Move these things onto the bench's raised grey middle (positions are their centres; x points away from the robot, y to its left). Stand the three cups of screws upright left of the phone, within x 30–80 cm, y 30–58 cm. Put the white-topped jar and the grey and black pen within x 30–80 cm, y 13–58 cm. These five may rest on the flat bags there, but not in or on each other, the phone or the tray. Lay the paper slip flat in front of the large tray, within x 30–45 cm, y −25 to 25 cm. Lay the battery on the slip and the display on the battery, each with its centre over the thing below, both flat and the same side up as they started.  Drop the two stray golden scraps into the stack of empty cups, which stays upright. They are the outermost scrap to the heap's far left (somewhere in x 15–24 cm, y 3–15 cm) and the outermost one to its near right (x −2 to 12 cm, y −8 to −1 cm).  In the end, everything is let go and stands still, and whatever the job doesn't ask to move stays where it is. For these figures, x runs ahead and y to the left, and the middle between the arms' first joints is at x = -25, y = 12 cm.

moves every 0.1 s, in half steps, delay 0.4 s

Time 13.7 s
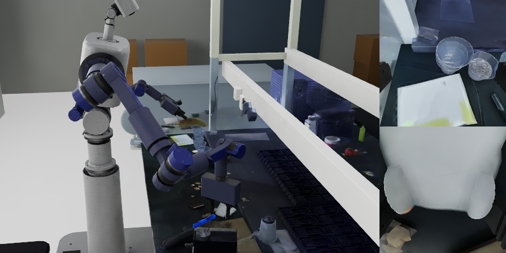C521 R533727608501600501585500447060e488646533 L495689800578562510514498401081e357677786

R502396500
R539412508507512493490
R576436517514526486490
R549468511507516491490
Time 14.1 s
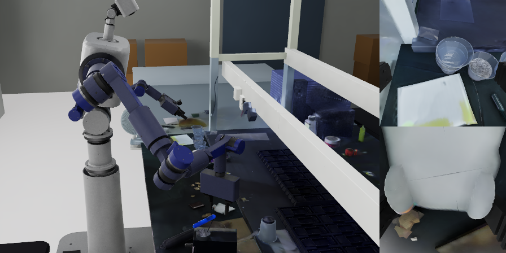C521 R532720608500600500585500447060e489644532 L495689800578562510514498401081e357677786

R512492504
hold
hold
hold
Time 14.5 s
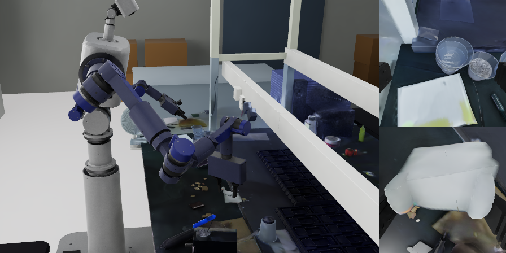C521 R541703610506600506579499438060e492639531 L495689800578562510514498401081e357677786

hold
R564498520512520490490e504514517
R677490546529554470490e511538550
R690486540531560470490e514540559
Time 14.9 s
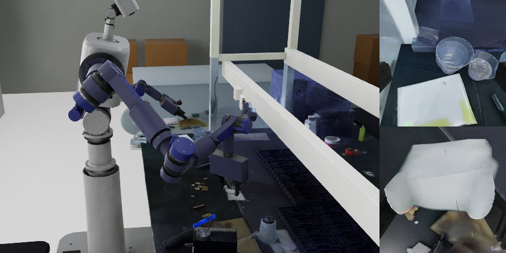C521 R542703610507600506578498437060e493640533 L495689800578562510514498401081e357677786

R588494517516528488490e507520531
R516498504
hold
hold
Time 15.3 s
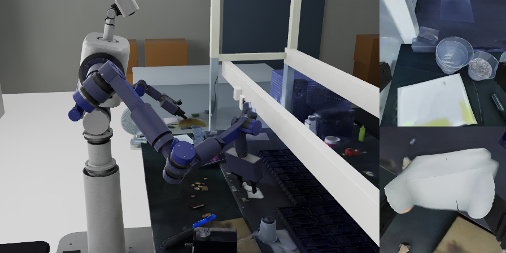C521 R565701615522596515560498420060e494643537 L495689800578562510514498401081e357677786

hold
hold
hold
hold
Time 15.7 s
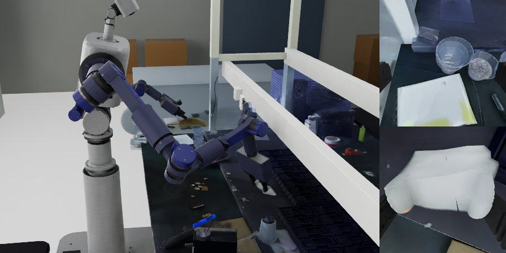C521 R572700616527595517554500416060e495645540 L495689800578562510514498401081e357677786

hold
hold
R500508500
R500514500
